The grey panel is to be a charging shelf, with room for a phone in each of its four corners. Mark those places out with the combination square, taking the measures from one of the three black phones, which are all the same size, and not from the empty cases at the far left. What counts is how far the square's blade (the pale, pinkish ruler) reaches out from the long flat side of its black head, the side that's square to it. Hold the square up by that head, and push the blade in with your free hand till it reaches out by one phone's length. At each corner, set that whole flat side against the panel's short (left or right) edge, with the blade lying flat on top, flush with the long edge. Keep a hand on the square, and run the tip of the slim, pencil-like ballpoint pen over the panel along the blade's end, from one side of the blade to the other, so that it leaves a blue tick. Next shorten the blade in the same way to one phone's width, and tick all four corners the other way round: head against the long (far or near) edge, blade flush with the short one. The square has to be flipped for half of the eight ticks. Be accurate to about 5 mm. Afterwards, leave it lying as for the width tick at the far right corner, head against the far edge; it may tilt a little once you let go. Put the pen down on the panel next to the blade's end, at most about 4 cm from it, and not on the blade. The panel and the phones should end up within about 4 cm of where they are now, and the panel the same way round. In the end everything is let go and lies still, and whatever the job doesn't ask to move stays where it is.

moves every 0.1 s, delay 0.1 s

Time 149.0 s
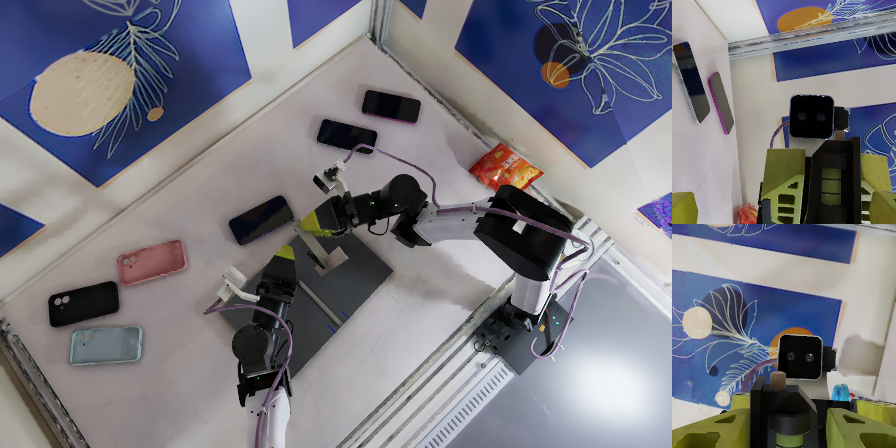C573 R485695309406486468482598511026 L478700301522502597518402498066

L514477504508506500500
L514477504508506500500
L512480502507505500500
L509487500504504500500
L506494499502503500500
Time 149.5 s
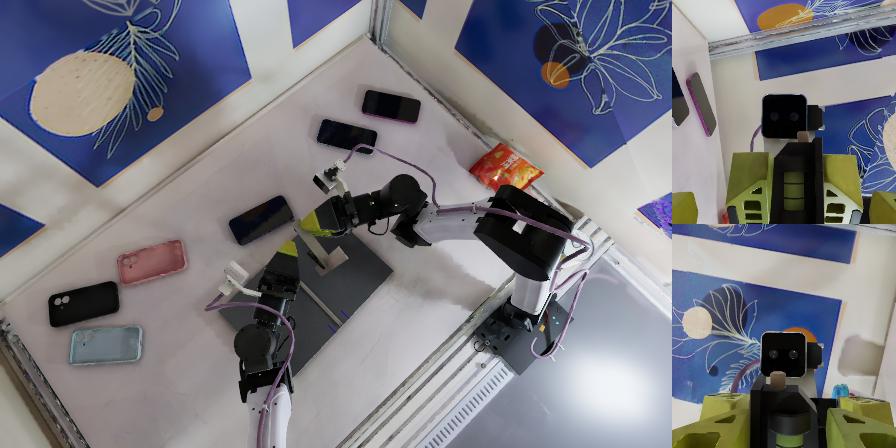C573 R485695309406486468482598511026 L480695302525496597518402492066

L503497499
L502498499
hold
hold
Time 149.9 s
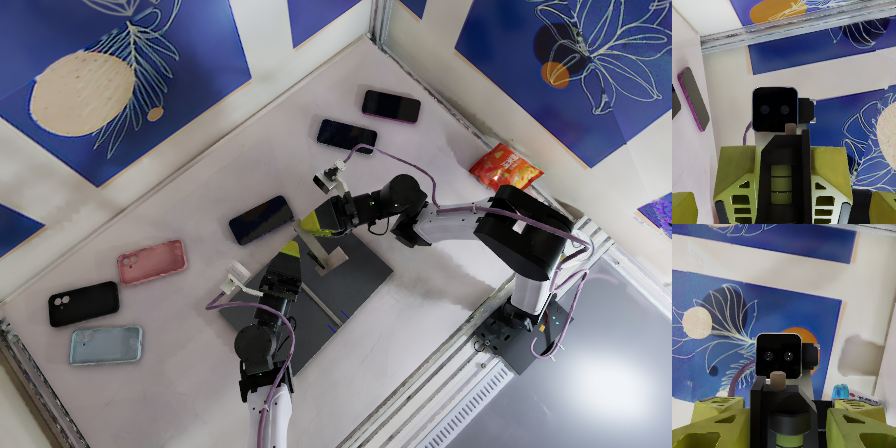C573 R485695309406486468482598511026 L481694302527495596518402490066

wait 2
L501500501
L502500502
L504500505
L506501507
L503503506
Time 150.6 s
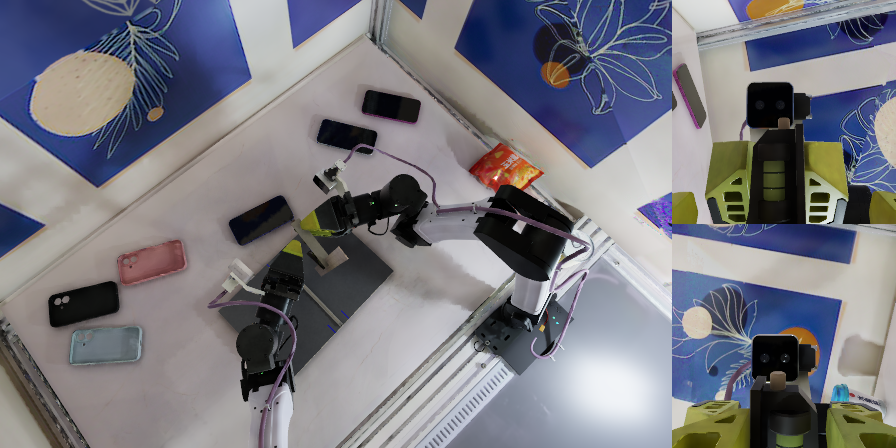C573 R485695309406486468482598511026 L483693302528494596518402489066

L502507506498498499500
L500509507497497499500
L500509509498497499500
L500509509498496499500
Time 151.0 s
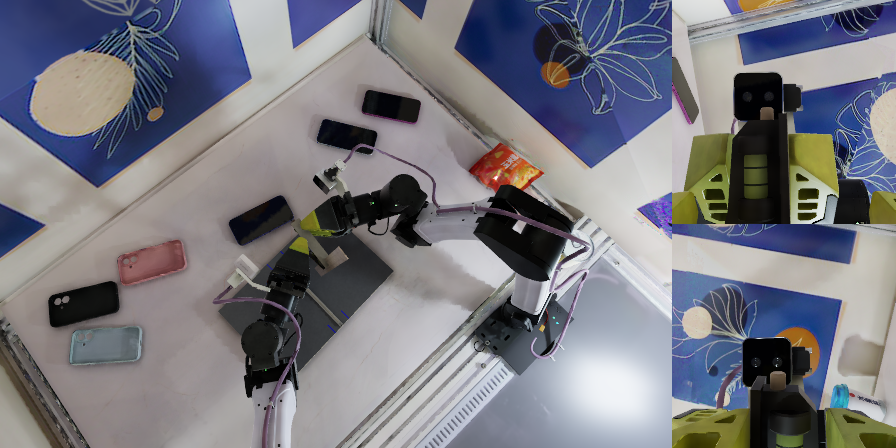C573 R485695309406486468482598511026 L486692303530493595518402487066

L499510509497496498500
L497509506497496499500
L496508505498496499500
L496509504497497499500
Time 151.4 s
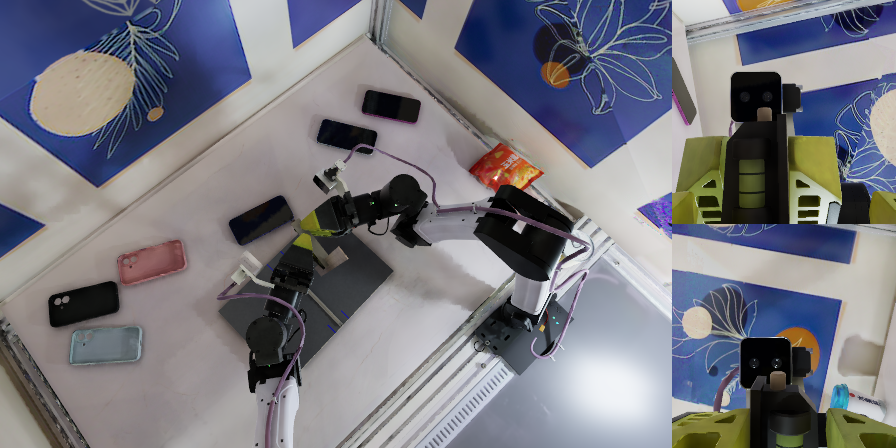C573 R485695309406486468482598511026 L487692305529493595517402487066

L496510504497497499500
L496510504497497499500
L496510504497497499500
L497509503497498499500
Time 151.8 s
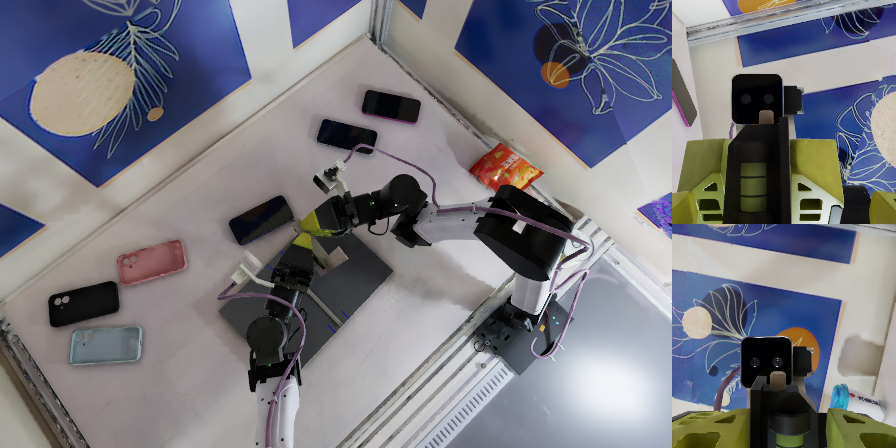C573 R485695309406486468482598511026 L487692305529493596517402488066

L497506502
L498504501
L498503500
L499503500
